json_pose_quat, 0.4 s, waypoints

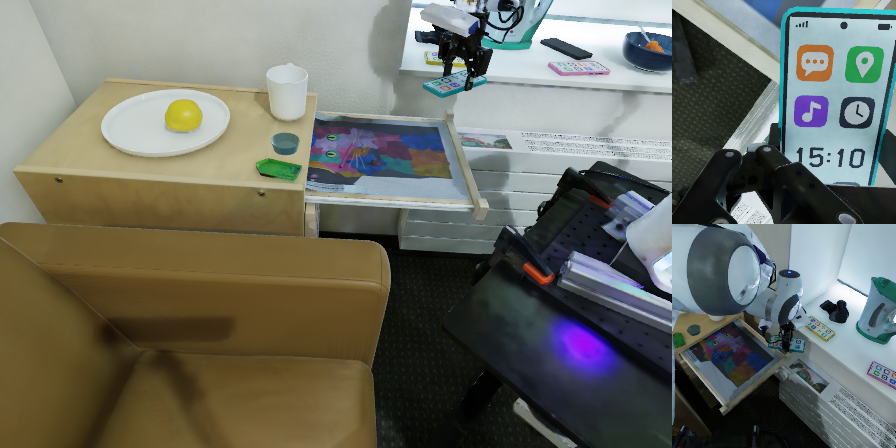R 538 -242 60, -6 -2 -100, 98 -21 -5, 73. Camera 99 624 490, 47 -51 -72, -69 -72 6
{"arm": {"position": [0.538, -0.242, 0.060], "rotation": [0.011, -0.778, -0.627, 0.029], "gripper": 0.073}}

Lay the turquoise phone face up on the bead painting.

{"arm": {"position": [0.569, -0.121, 0.019], "rotation": [-0.001, -0.914, -0.404, 0.027], "gripper": 0.033}}
